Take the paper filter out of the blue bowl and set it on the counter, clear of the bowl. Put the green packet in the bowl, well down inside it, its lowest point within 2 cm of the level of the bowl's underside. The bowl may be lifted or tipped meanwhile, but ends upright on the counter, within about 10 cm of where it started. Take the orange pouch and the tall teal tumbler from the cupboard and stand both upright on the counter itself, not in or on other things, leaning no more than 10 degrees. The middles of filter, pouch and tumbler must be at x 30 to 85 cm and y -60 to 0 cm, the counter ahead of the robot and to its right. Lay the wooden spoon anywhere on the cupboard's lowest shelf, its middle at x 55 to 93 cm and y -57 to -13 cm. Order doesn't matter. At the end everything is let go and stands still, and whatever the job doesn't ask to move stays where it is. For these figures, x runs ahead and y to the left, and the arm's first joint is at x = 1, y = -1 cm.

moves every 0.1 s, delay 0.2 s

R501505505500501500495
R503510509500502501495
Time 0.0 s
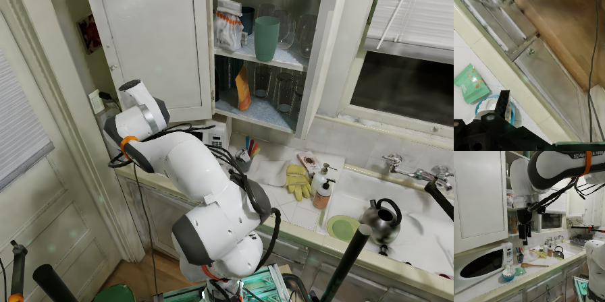C543 R440701446519598503411518459089e492635343

R506523522501506502490
R510534535502509503494
R514548548502513504490
R517557557502516504495
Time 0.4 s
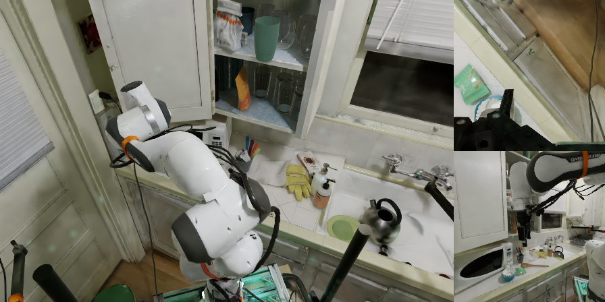C543 R441705449517598503409517462077e491635346

R518562561503517504490
R518563563503517503494
R517562563503517503490
R517561563503517503495
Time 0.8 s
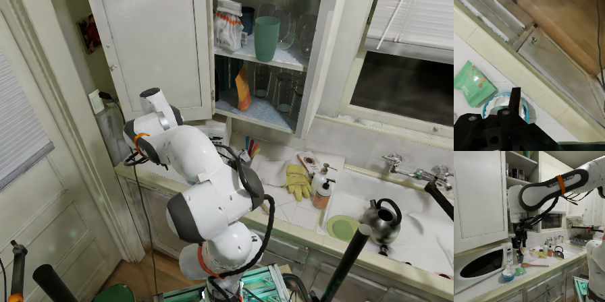C543 R446722465512599503404513476067e488633357

R517561564503517503491
R517561565503517503495
R516560567503517504490
R515559569503517504494
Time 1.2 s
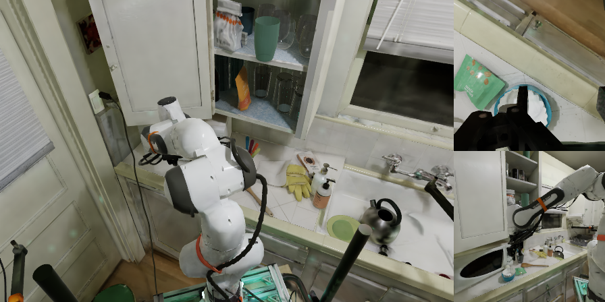C543 R451739480509600503401509490059e485633372

R515560571503518504491
R515560571503518503495
R514556567503516503500
R513552563502515503500
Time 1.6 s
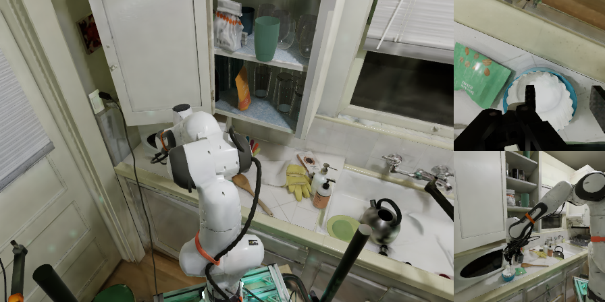C543 R456759499504600505401504509047e484638394

R509540551502511502500
R507528541502509501500
R503514528502506501500
R501504518502504500500
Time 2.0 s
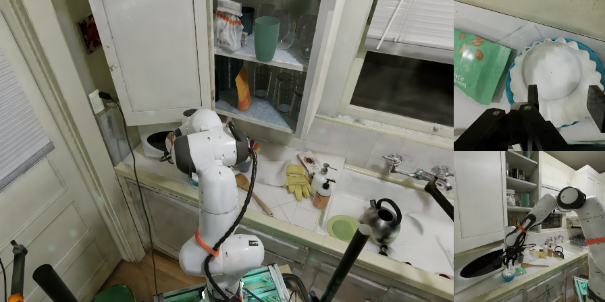C543 R460772511502600505402501520047e483645408

R501498512
R501496509
R501497507
R502498506
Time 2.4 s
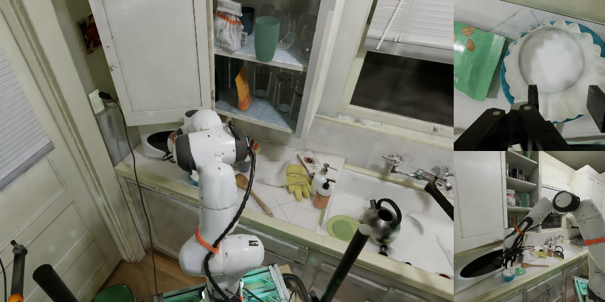C543 R460775515502600505403500523047e483648413

R502499505
R502500504
R502501503
R501501502
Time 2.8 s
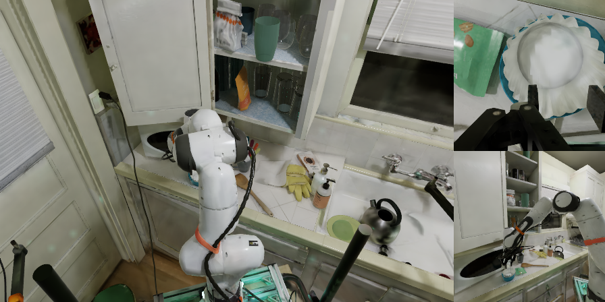C543 R460774516502600507403500524047e483648413

hold
hold
hold
hold
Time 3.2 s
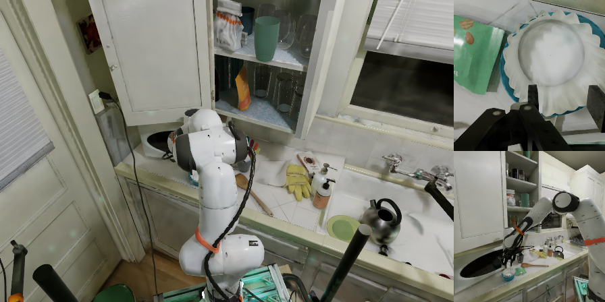C543 R460775517502600507403501524047e483649413

hold
R500504499
R500508498
R499519497
R499528496
R499536495
R499541494
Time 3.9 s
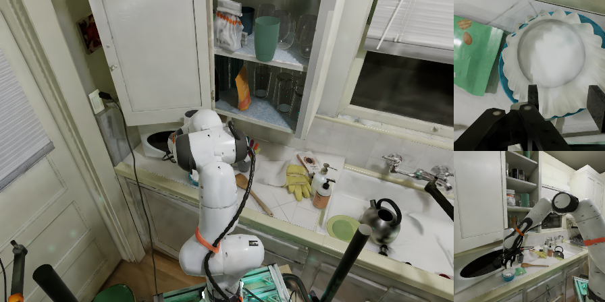C543 R460777517502600507403501524047e483650415

R499538494
R499533494
R499523495
R499514496
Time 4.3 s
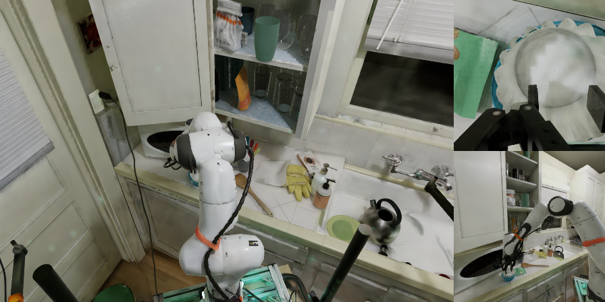C543 R460788516502600506403500524047e482654420

R499506497
R499501497
R499499497
R500499497
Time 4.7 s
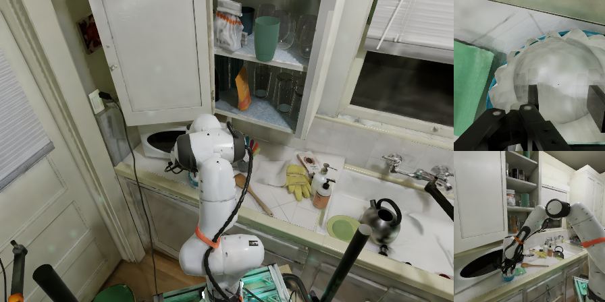C543 R460794516502600506403500524047e482656422

R500499497500500500540
R500499497500500500540
R500499497500500500540
R499499497500500500531
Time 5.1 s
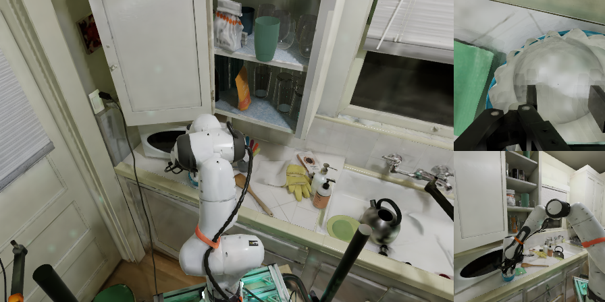C543 R460794516502600506403500524058e482656422

R499499497500500500523
R500499497500500500517
R500499497500500500517
R501498497500500500517
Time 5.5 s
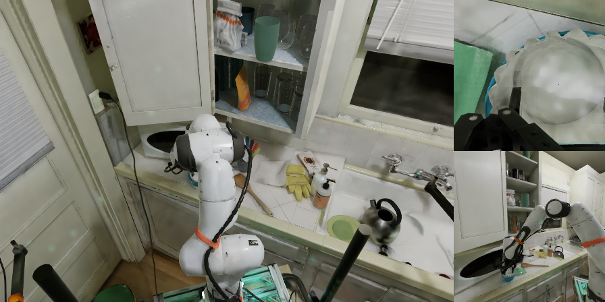C543 R459794516502600507403501524072e482656422

R501498498500500500517
R501498498499500500517
R500498498500500500517
R500499499500500500517
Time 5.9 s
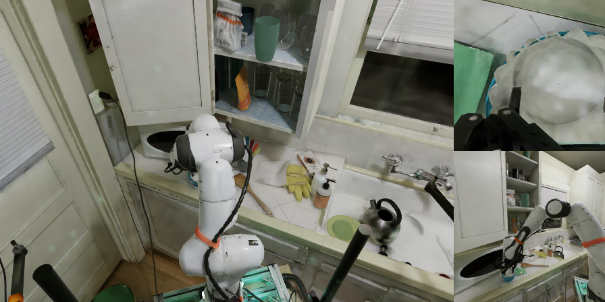C543 R460794516502600507403501524072e482656422

R500499499500500500517
R500499500500500500517
R499500500500500500517
R499500501500500500517
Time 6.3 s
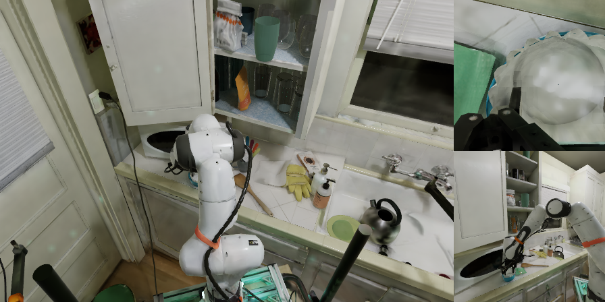C543 R460793515502600507403501524072e482656421

R499500501500500500517
R500500501500500500517
R500497501500500500517
R500494501500500500517
R500482500499500500517
R500471500499500500517
R500460498499500500517
R500453497498500500517
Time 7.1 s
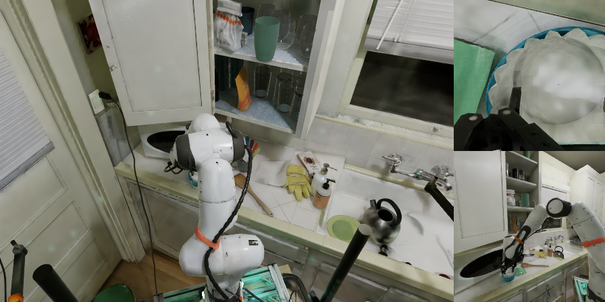C543 R460791516502600508403500524072e482655420

R499459495498500501517
R498467494498499501517
R498482494497499501517
R498493493497498501517
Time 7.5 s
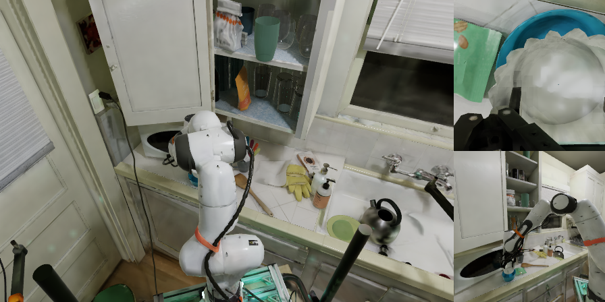C543 R460779517503600509403501525072e482650415

R498500494497498501517
R498502494497498501517
R498501495497498501517
R497501496497498501517
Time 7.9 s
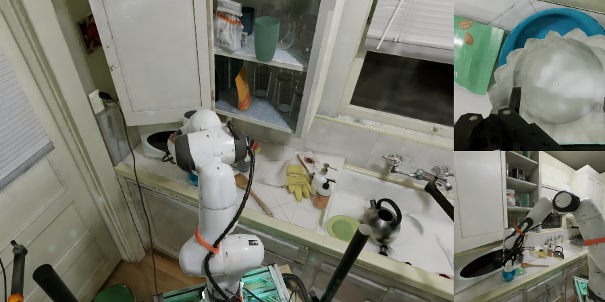C543 R460776516503600509403501525072e483648413

R498500497498498501517
R499499499499499501517
R500499501499499501517
R501499502500500500517
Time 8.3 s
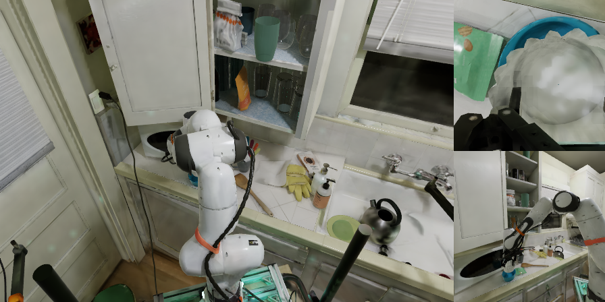C543 R459776515502600507403501524072e483648413

R501499502500500500517
R500499502500500500517
R500499502500500500517
R500500502500500500517
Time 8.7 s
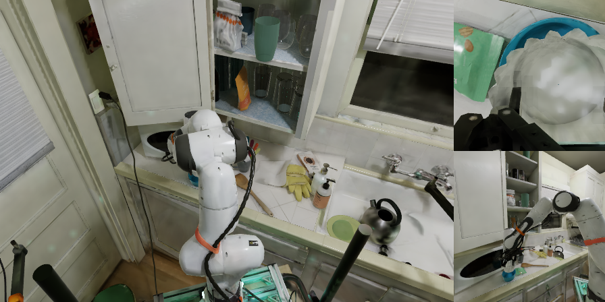C543 R460776515502600506403500524072e483648413

R500500501500500500517
R500501501500500500517
R500501501500500500517
R500501501500500500517
R506501498500502500517
R513501496500504500517
R531502489500510500517
R547502483500515500517
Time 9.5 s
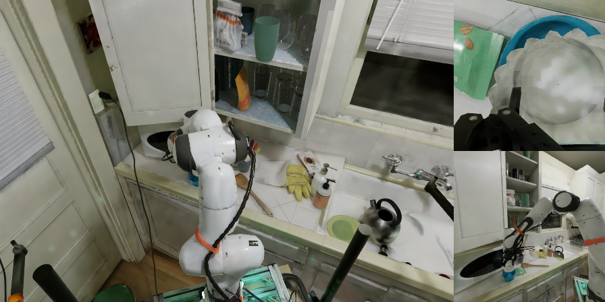C543 R460775515502600506403500524072e483648413

R566501474500521499517
R577499468501526499517
R582498465502528499517
R582498465503528500517
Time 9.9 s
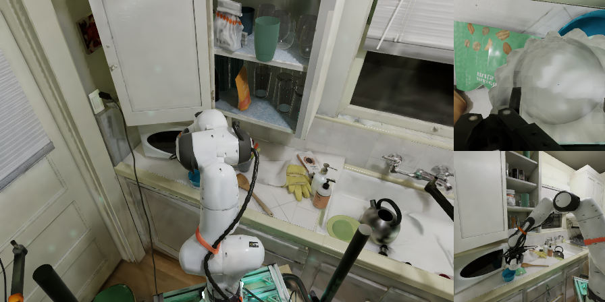C543 R474777512503600504407501536072e486647411

R581498466504527500517
R580498467504526500517
R580498469504524500517
R580498471504523499517
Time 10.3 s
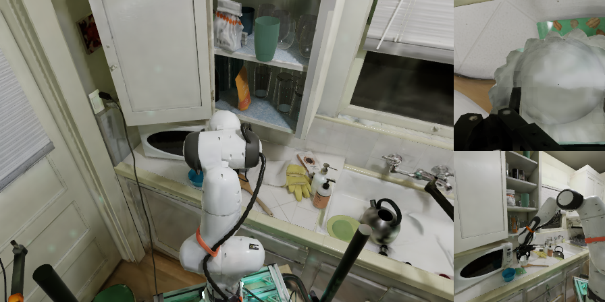C543 R503777502504600502421502561072e493643405

R580499473503522499517
R580499475503521499517
R579500476503520499517
R579501477503520499517
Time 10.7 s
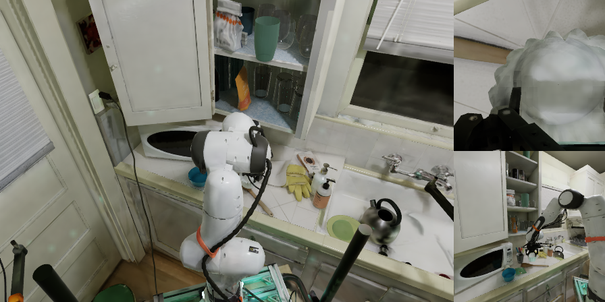C543 R526776495505600501434502575072e498642402

R569509480503517499517
R561518485503514499517
R542532493503510499517
R528544499502506499517
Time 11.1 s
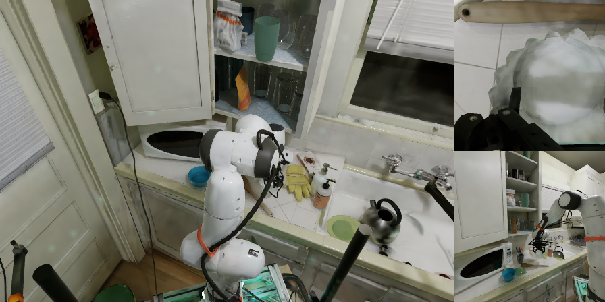C543 R551777486505600501451502587072e503642402

R516546504502503498517
R510543507501501498517
R507532508502501498517
R506521509502500498517
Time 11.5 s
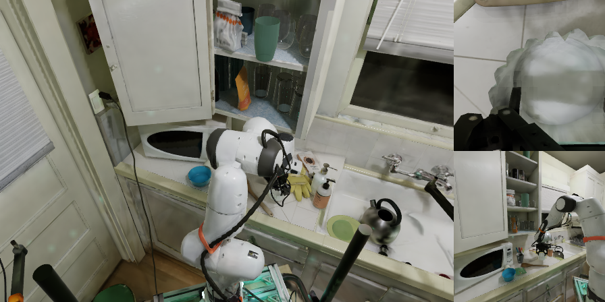C543 R557786483504600501456501590072e506645406

R506511508503500498517
R505505507503500498517
R505503506503500498517
R505503506502500498517
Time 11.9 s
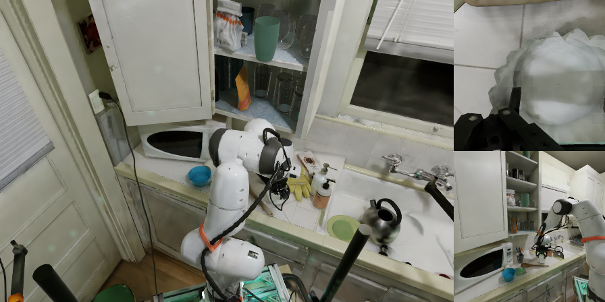C543 R557792484505600500456502590072e508649411

R504503505502500499476
R504503505502500499476
R504503504502500499476
R503503503
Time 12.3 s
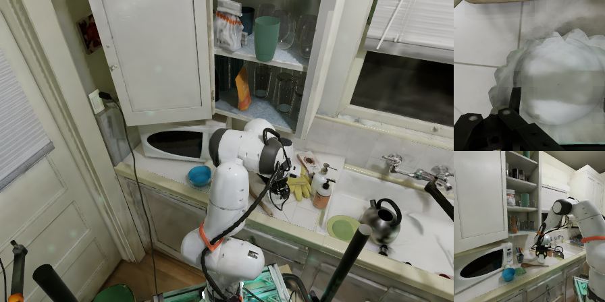C543 R557792485505600501456501590072e508649411

R502502502501500499480
R500501501500500500490
hold
R500500500
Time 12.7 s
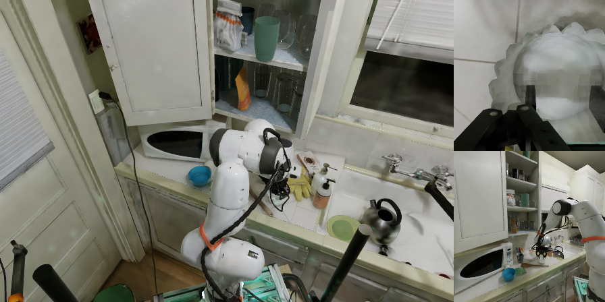C543 R558793486506600503456500590049e508649412

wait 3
R499495500
R499489500
R497476500
R494463499500502500500
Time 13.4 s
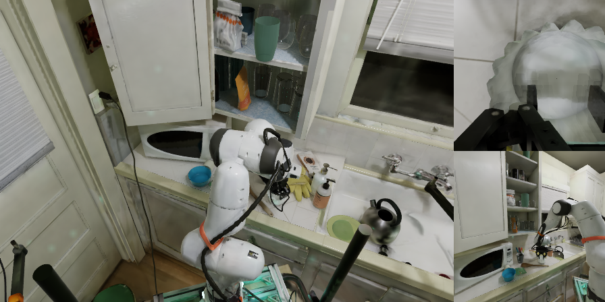C543 R558793486506600503456500590048e508649411

R480456501499507501511
R467453502499512501511
R446465506498520501516
R430478509498526501508
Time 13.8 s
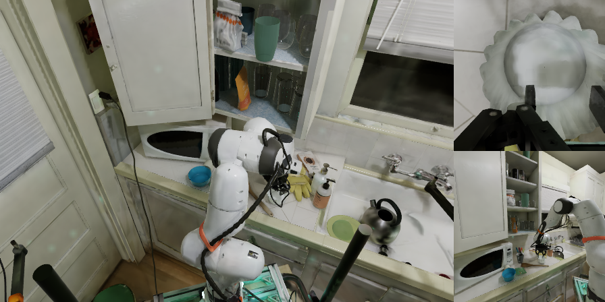C543 R556785489505600504459498591059e506647408

R419491510497531501514
R415499509497534501507
R415501509497535501513
R417501510497536501507
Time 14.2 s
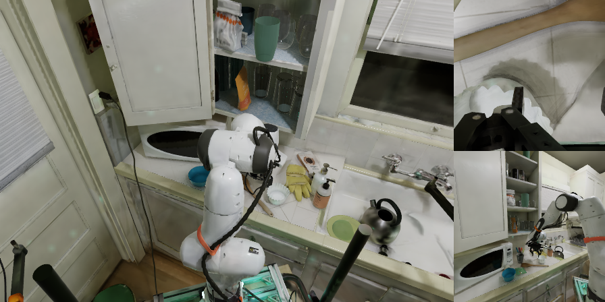C543 R537780496503600504481497598072e500644406

R418502511497536501514
R418503513497537502509
R425503515497535502507
R431504516498532502500
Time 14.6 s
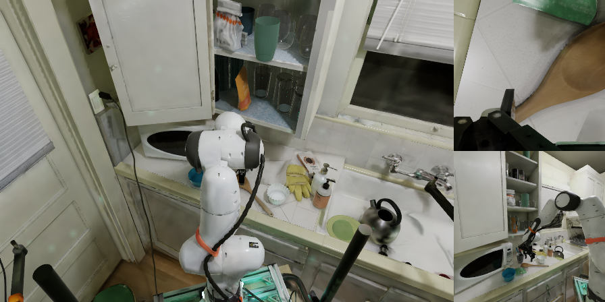C543 R507781502501600502519498598088e491644408

R450504513498525501500
R465503509497520500500
R482502504497513500500
R493500501497509499500
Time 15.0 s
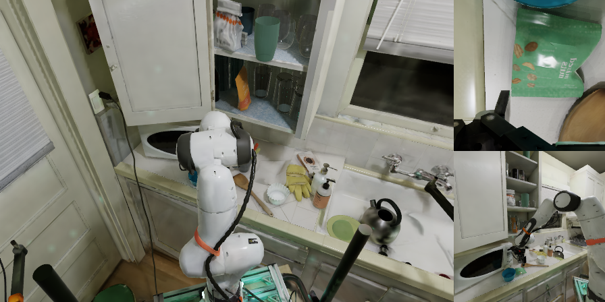C543 R488782506499600502543499591089e485646410

R499500499498506499500
R500499498498504499500
R500499497498504499500
R500499497498503499500
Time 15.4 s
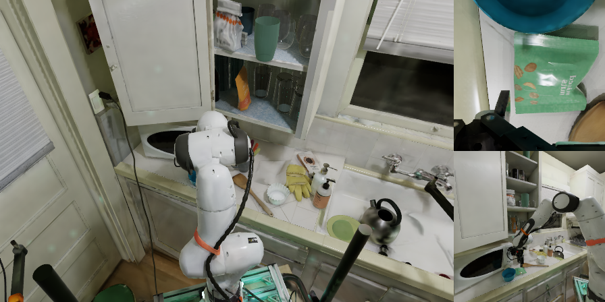C543 R487782507499600501547499588089e484647411

R500499497498503499500
R501499498
hold
hold
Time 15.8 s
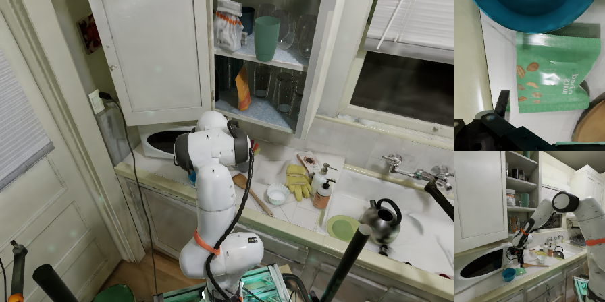C543 R486782507499600500549501587089e484647411

hold
hold
R501505500
R501509500
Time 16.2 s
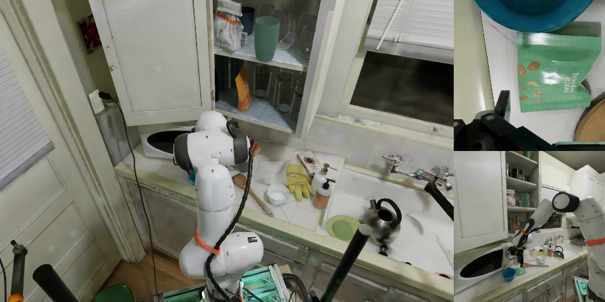C543 R486782507499600499550501587089e484647411

R500520501501499500500
R500529502
R500536504
R499541505
R497537506503498501500
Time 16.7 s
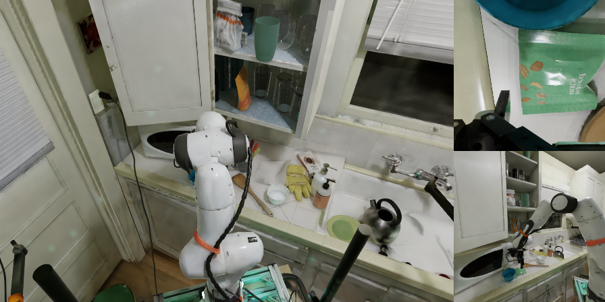C543 R487787506500600498550502587089e483649414

R497532506503498501500
R497522507503498502500
R497514507503498502500
R497507507503498503500
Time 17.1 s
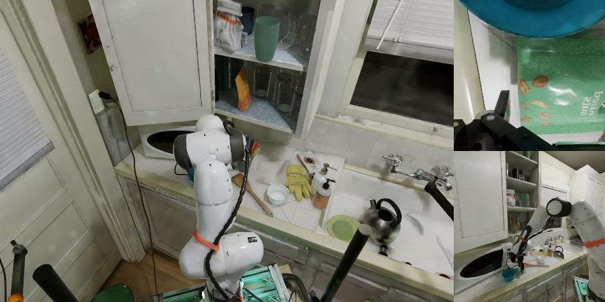C543 R487798505502600497550501586089e482654419

R497503507503498503500
R497501506503498503500
R497501505503498503500
R497501504503498503488
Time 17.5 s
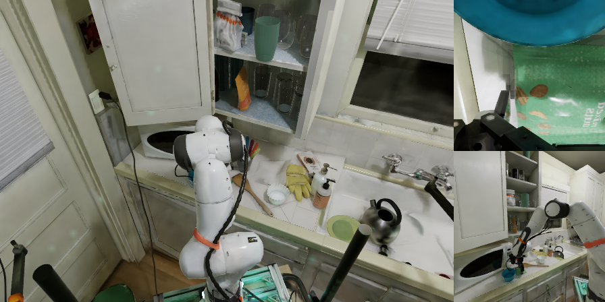C543 R487800506502600497550501586089e481655421

R497501504503498503488
R499501503502499502490
hold
hold
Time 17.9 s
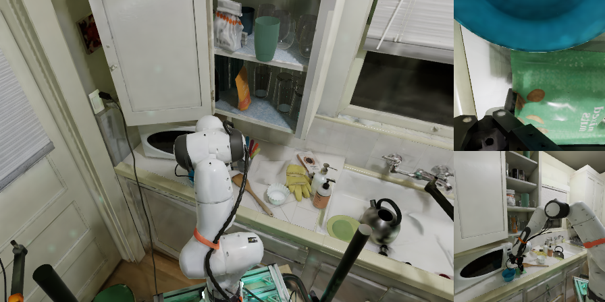C543 R487800507500600499549501587077e482655421

hold
R499500498
R499500498
R500500498
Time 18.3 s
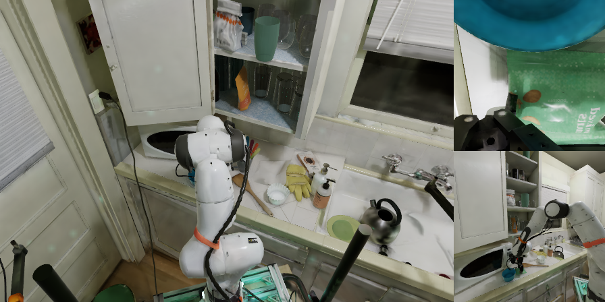C543 R487800507500600500549500587076e482655421

hold
R500500498500500500487
R500499499500500500487
R500499499500500500460
R500499499500500500460
R500499499500500500460
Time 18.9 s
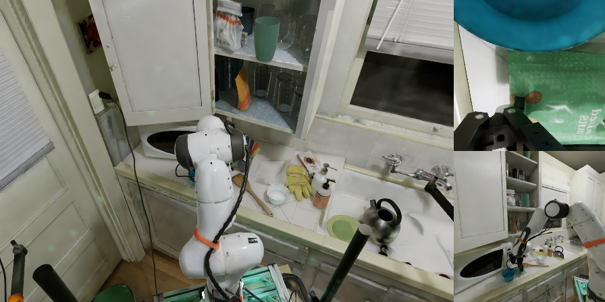C543 R487800507500600500549500587064e482655421

R500499499500500500460
R500499499500500500460
hold
hold
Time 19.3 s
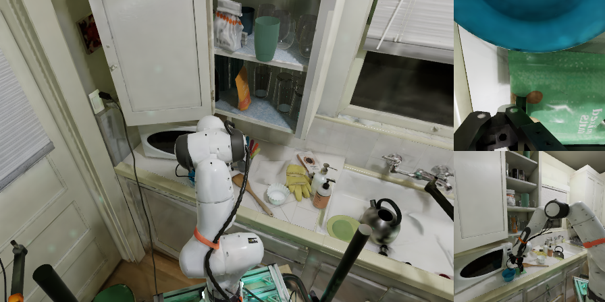C543 R487800507500600500549500587063e482655421

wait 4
R500494498
R500489498
R501476496
R502463495
R503453492
R503448489
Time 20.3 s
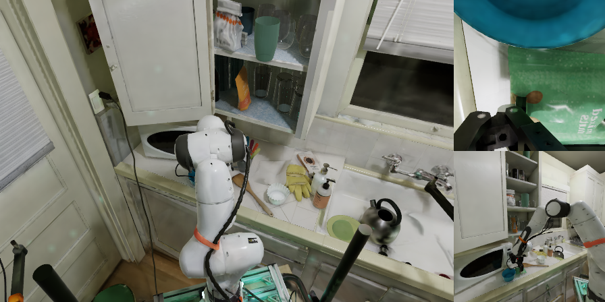C543 R487798507499600501549500587063e483654419

R503455489
R504465489498499498490
R504479491498499498490
R505490492497500497490
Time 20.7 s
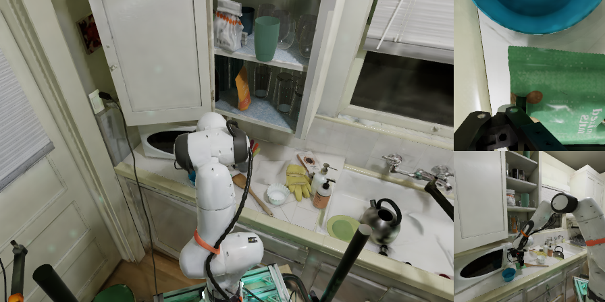C543 R486785506498600502549499587063e484648412

R505496494497500497490
R505498496497500497490
R504498498498500497490
R504497498498500497490
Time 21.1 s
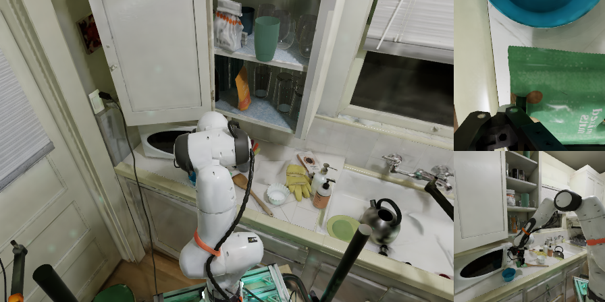C543 R486782504497600502548500587063e484645409

R503497499498501498490
R502497500
R501497502
R501498503
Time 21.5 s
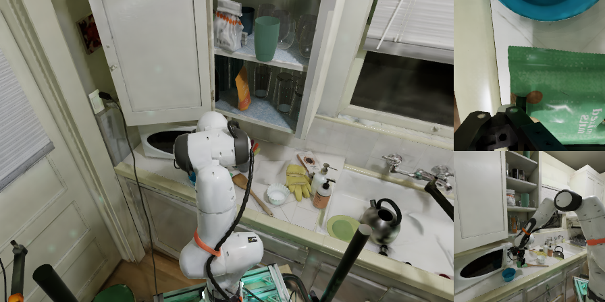C543 R487782503499600500548500588063e484645409

R500499503
R500501503
R500501502
R500502501
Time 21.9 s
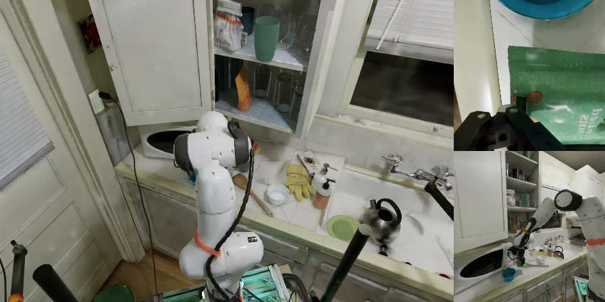C543 R488781504499600500549500587063e484645408

R500502501
R500502501
R500502501
R500502501
R500502501
R500502501
R500502501
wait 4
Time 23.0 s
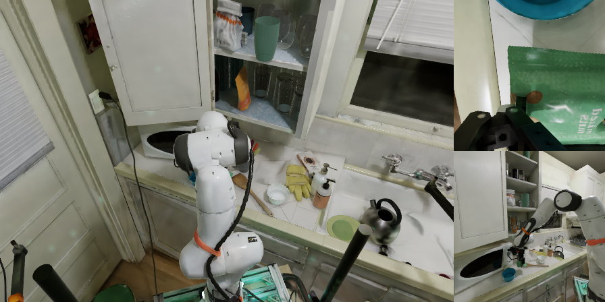C543 R488781504500600500549501587063e484645409

hold
R495494502502500502490
R491489503503501505490
R480476508507501511490
R469465511511502518490
R460460515516502524490
R457461516519502528490
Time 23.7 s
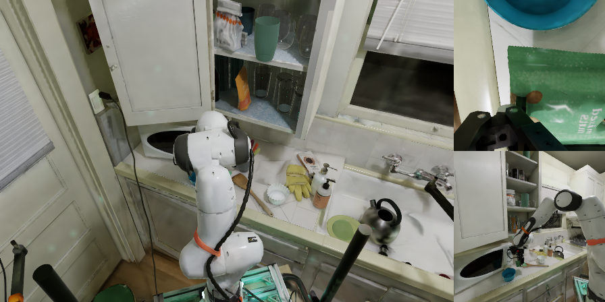C543 R485779506495600502550501586063e484645408

R458473513520502528490
R460485511519502527490
R463497510519503525490
R465503511518504524490
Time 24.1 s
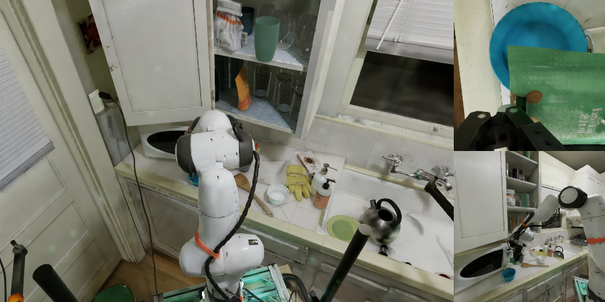C543 R468768513463591521553502585063e487643405

R472514511516504519490
R479524510513503515490
R488534507509502509490
R494540506506501506490
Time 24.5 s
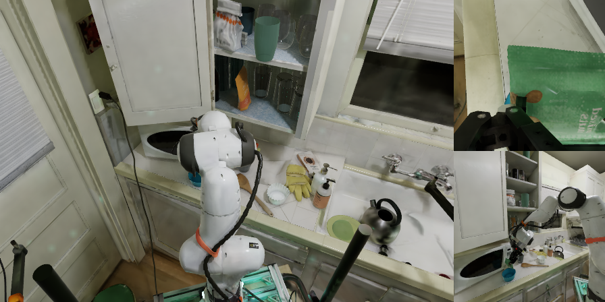C543 R457769516445576534555502584063e488644407

R499540506504501503490
R502538505503501502490
R503532505
R503526504
